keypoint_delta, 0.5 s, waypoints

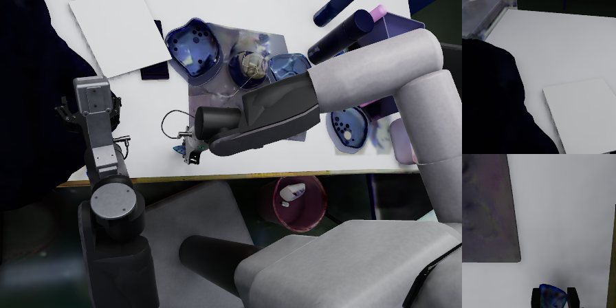R 197 808 161, 0 100 0, 3 0 -100, 23. L -28 665 213, -22 56 80, 96 0 27, 70. Camera 849, 36 92 18, 93 -36 0

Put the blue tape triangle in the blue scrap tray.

R627498443402482444384457458
